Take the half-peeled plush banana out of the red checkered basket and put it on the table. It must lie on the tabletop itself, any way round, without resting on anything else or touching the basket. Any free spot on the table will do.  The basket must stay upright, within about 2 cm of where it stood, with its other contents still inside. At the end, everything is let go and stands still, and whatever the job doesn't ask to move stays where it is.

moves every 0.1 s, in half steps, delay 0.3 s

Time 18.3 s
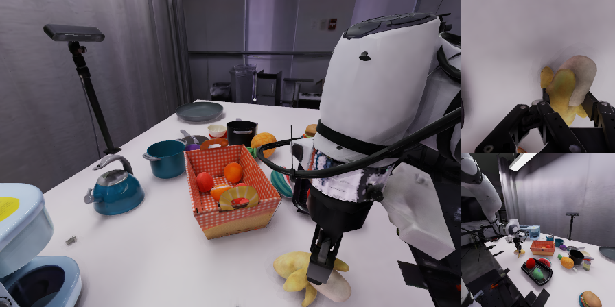C529 R536584312500600500452500412046e618438327

R502496501500500500536
R502476501500500500527
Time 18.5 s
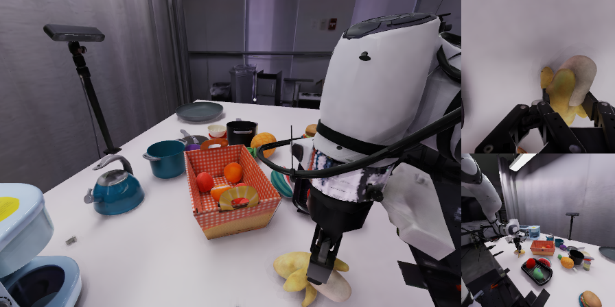C529 R536584312500600500452500412049e618438327

R502454501500500500519
R504424502500500500510
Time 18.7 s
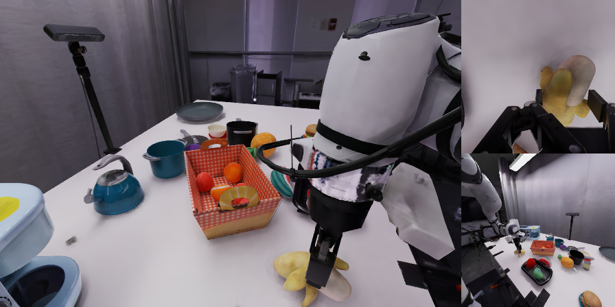C529 R536584312500600500452500412065e618438327

R505398502
R508388501
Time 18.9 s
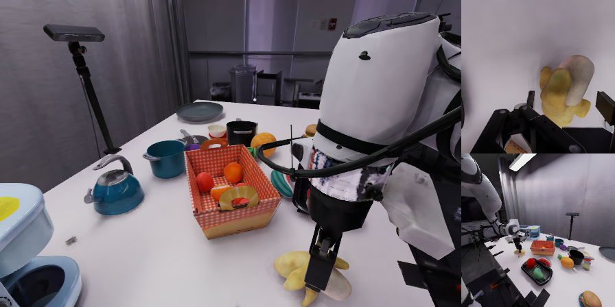C529 R535584312500600500452500412083e619437327

R510388498
R512400497
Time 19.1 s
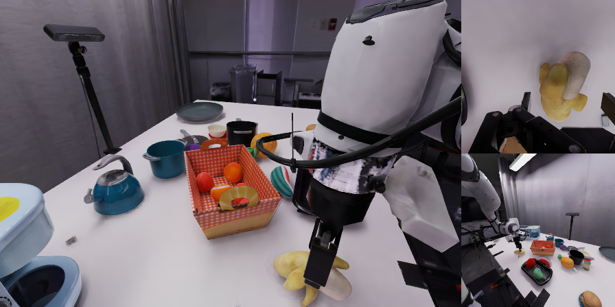C529 R535580312499600501452500412088e622436327

R512414497
R511432496495498496500
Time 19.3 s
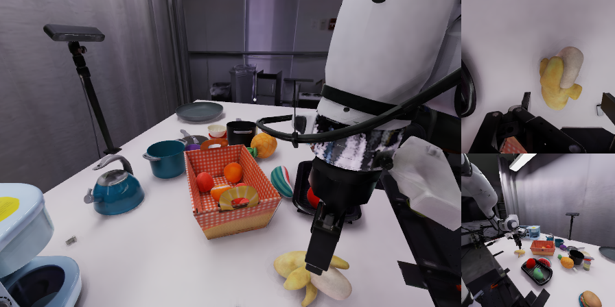C529 R534572312499600501451501413088e627434327

R511444494495498496500
R510464493495496496500
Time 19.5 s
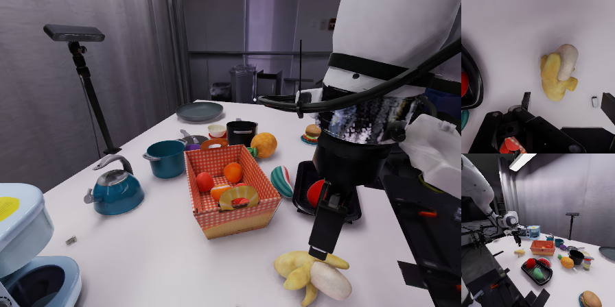C529 R534565313498600502451501413088e632433326

R510478493495496496500
R508486492495496496500
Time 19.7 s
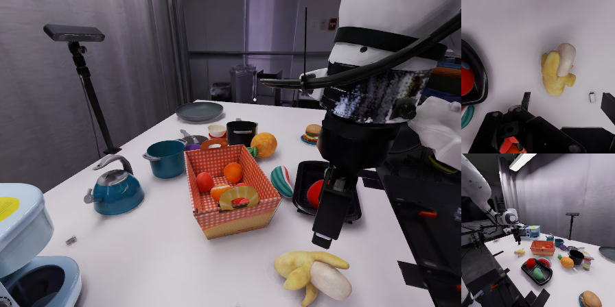C529 R535560313498600502450501413088e636432326

R508490492495498496500
R508490492495498496500
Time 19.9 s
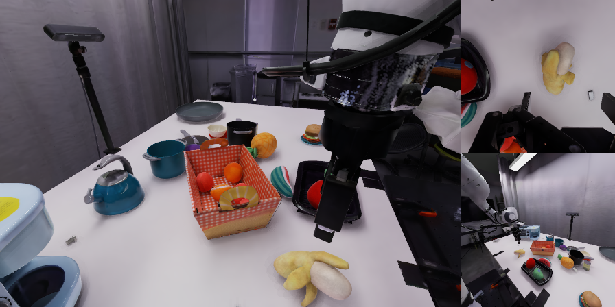C529 R535558313498600502450501413088e637432326

R508490492495498496500
R505490494495496496500
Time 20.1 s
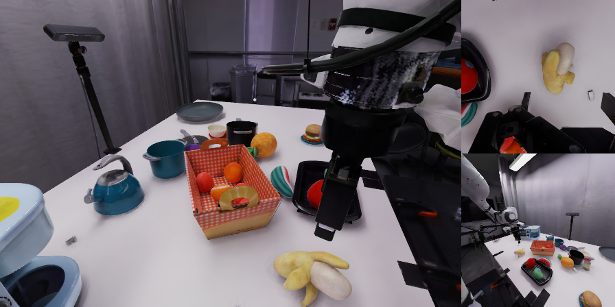C529 R535558313498600502451501413088e638432326

R502492495
R501496498
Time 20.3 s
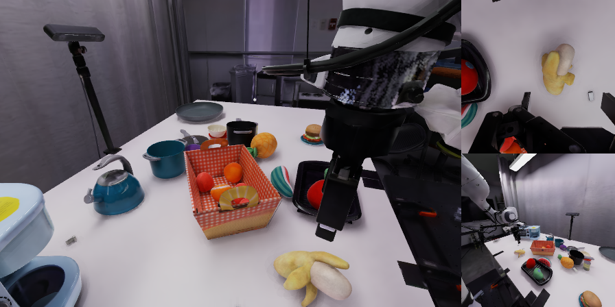C529 R535558313499600502451501413088e638432326

hold
hold
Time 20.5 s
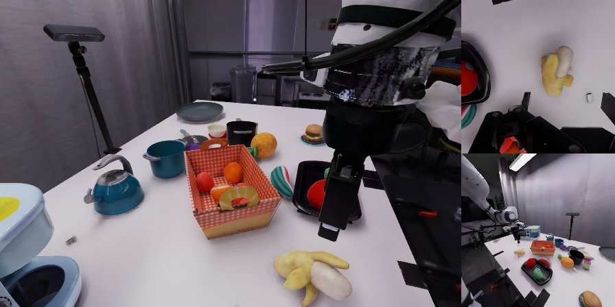C529 R536557312500600500451500413088e638432326

hold
hold
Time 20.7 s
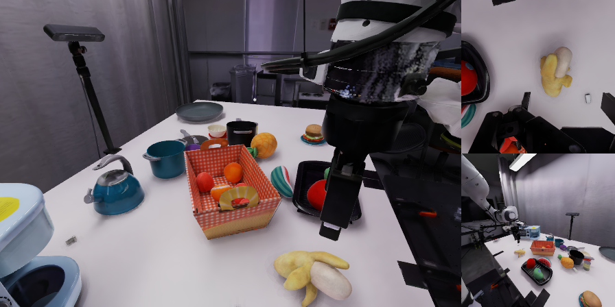C529 R536556312500600500452500412088e638431326

hold
hold
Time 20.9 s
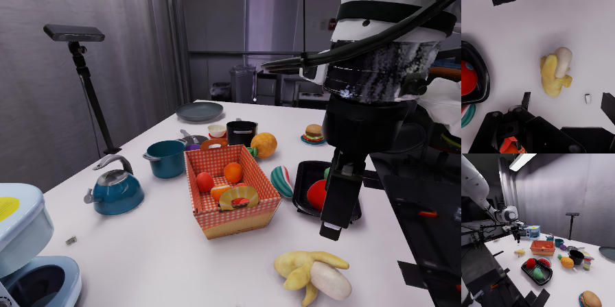C529 R536556312501600500452500412088e638431326

hold
hold
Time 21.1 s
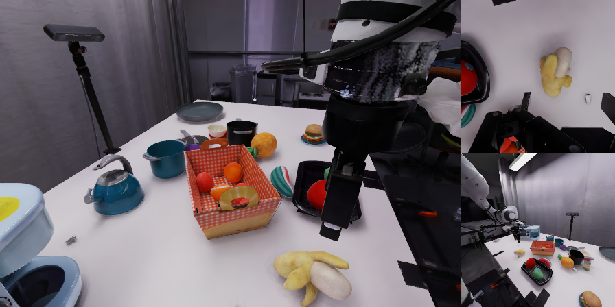C529 R536556312501600500452500412088e638431326

hold
hold
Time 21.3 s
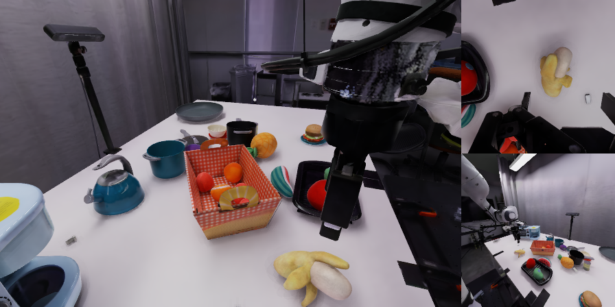C529 R536556312501600500452500412088e638431326

hold
hold
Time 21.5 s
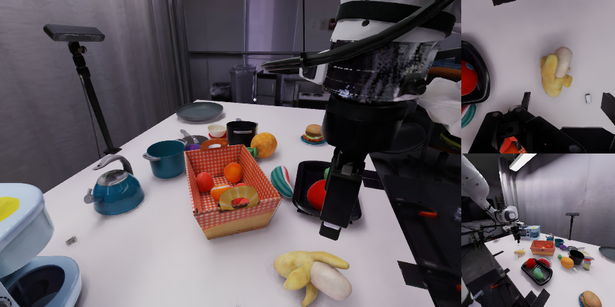C529 R536556312501600500452500412088e638431326

hold
hold
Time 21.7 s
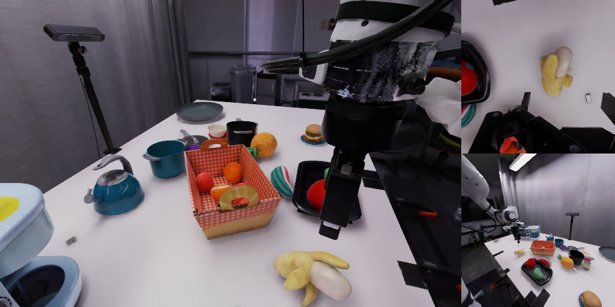C529 R536556312501600500452500412088e638431326

done
